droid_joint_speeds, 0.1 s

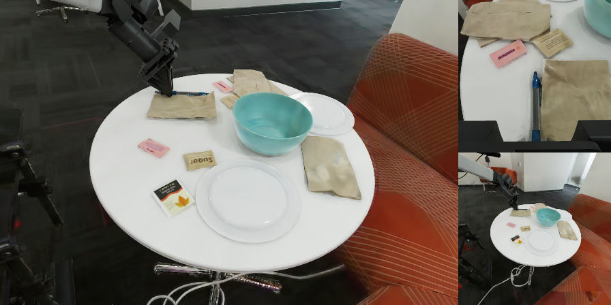R joints 33 152 129 -38 35 45, 532 256 14, 64 -27 -72, -37 -93 2, 28. Camera 354 -393 416, 37 64 -68, 90 -44 8

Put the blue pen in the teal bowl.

[0.00, 0.00, 0.00, 0.00, 0.00, 0.00, 0.62]
